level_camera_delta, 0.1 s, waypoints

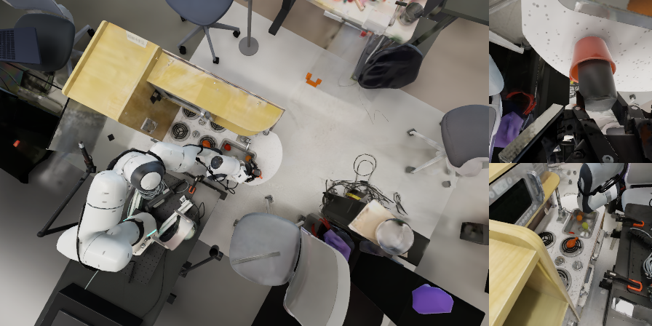R 78 1193 35, 61 78 -12, 20 -1 98, 37. Camera 1275, 0 100 8, 100 0 0

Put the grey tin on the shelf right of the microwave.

R481429508499500500463
